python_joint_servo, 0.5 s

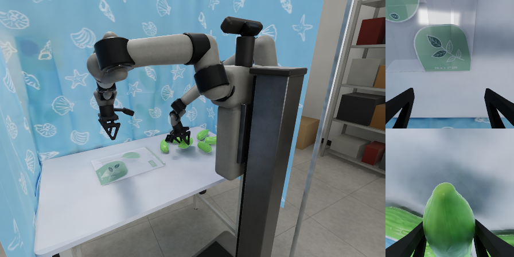R joints -72 6 -100 -76 8 49 -66, 392 -53 53, -15 -32 -93, 94 24 -24, 49. L joints -63 77 -66 -104 -3 10 -71, 410 343 201, -1 -1 -100, -99 12 1, 79. Camera -454 592 530, 72 -60 -34, -64 -77 0
right.servo_j([-1.265, 0.112, -1.737, -1.333, 0.135, 0.853, -1.148])
right.gripper.move(0.049)
left.servo_j([-1.107, 1.337, -1.147, -1.821, -0.055, 0.180, -1.237])
left.gripper.move(0.079)

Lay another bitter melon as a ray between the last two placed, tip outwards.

right.servo_j([-1.224, 0.058, -1.770, -1.246, 0.155, 0.838, -1.101])
right.gripper.move(0.073)
